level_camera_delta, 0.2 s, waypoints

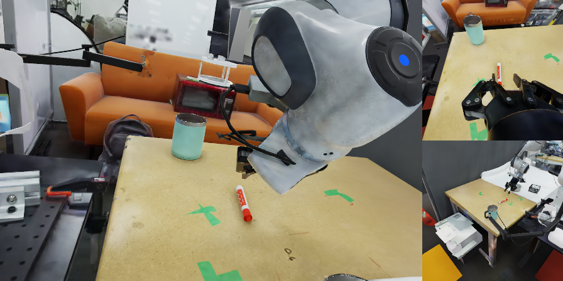R 138 234 487, -6 70 71, 100 1 8, 55. Camera 340, 6 35 94, 98 -18 0

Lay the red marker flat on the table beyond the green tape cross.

R497494499500501499499
